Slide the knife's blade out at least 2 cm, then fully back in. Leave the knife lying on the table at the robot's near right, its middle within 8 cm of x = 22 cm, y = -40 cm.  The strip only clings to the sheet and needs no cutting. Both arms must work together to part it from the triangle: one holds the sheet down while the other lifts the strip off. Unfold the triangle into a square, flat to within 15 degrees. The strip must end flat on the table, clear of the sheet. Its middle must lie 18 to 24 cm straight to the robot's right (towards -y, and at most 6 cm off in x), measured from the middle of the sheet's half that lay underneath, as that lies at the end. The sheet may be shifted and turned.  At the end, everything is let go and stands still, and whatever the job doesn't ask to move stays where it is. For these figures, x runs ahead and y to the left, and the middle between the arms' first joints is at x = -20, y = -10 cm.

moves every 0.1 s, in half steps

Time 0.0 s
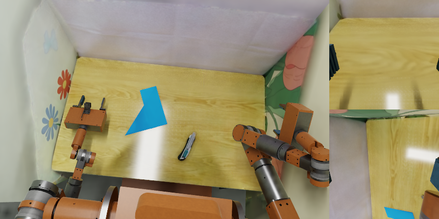C572 R609731318506583556491556418088e577736304 L424793358509539592599500490088e409784214

R500502502500498498500e500504498
R498508504495496488500e497520488 L496500496
R493512513490490479500e496536478 L496500496
R486518522489484471500e495548468
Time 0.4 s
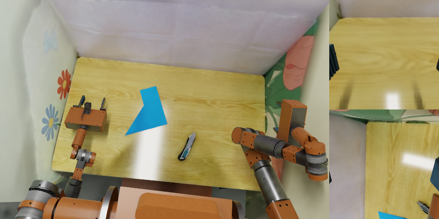C572 R608731321512584553502554416088e577741301 L424793358509539592599500490088e409784214

R473528529486478467500e492562459
R452538537484470463500e491568449
R430552540484466461500e491574439
R403572534482460464500e490576429
